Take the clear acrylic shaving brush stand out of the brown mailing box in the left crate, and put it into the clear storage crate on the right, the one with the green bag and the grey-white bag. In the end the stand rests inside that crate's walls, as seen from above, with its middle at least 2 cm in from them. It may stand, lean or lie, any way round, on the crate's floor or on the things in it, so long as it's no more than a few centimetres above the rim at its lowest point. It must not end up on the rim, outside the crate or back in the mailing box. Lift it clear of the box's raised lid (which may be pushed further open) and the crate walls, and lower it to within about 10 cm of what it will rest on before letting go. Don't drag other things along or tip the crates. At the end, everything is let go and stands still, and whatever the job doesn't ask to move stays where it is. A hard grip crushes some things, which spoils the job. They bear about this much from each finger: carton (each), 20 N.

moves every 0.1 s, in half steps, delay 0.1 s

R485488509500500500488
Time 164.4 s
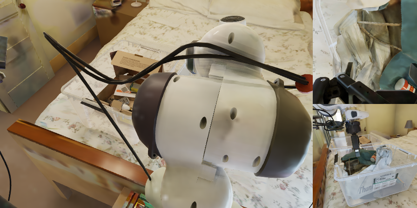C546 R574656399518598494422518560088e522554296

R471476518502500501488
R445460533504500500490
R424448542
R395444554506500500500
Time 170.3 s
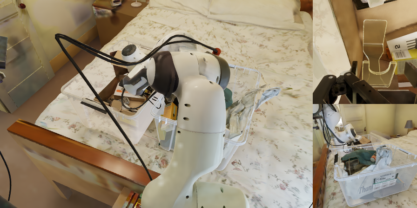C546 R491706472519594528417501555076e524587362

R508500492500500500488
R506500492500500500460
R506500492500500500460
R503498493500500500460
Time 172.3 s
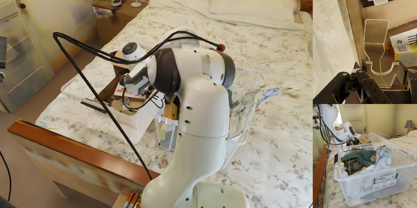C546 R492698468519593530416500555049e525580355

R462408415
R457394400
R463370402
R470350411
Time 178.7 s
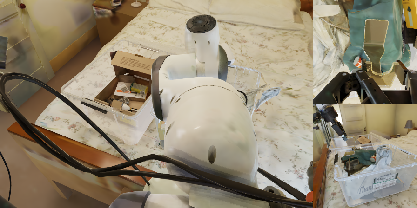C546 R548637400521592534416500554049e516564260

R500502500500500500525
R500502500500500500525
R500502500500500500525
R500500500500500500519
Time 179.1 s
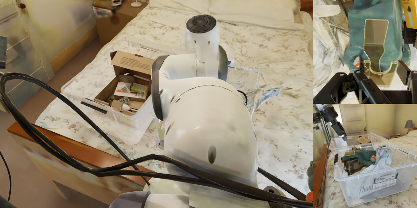C546 R548637400521592534416500554064e516564260

R500500500500500500510
hold
hold
hold
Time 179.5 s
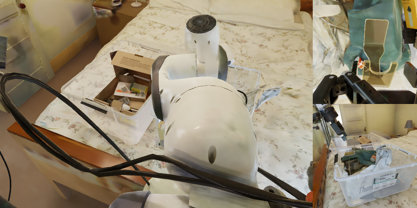C546 R548637400521592534416500554074e516564260

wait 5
R496484494500500500514
R492468488500500500514
R485442479500500500512
R480422470
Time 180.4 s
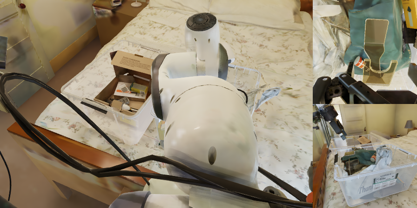C546 R548635400522592533416500555087e515564259

R471402462
R465390455
R465394455
R466404457
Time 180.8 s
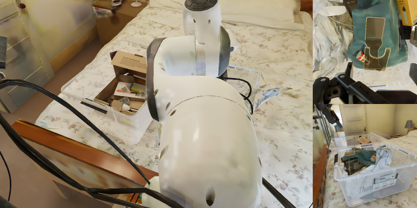C546 R545622395522592533417501555088e515567254

R476438470
R484468482
R490492492
R493502497
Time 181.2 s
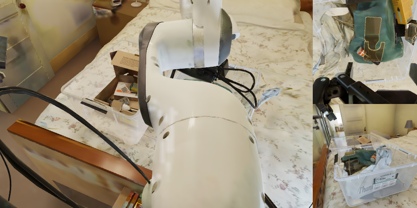C546 R543612391522591534417500555088e514570250

R492502499
R494502498
R496502498
hold
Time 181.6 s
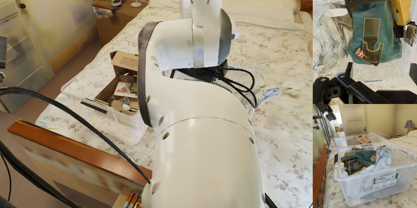C546 R542612391521592534416500554088e514570250

hold
hold
hold
hold
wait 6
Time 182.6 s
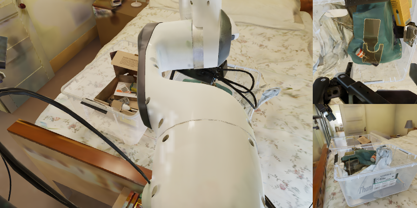C546 R542612390521592534416500554088e514570250

hold
hold
hold
hold
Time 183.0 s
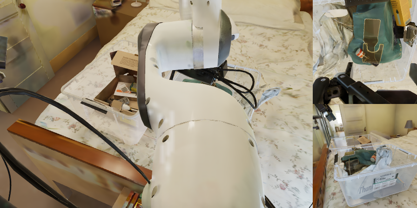C546 R542612390521592534416500554088e514570249

done
